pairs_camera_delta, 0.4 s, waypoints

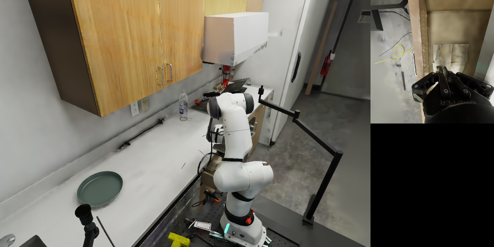R 291 276 1544, 0 86 51, -82 -29 49, 9. Camera 1145, 0 -86 -51

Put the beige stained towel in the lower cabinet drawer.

position x=+1 y=-1 z=-2 rotation rx=+0.1 ry=+0.2 rz=+0.2 grip=+13
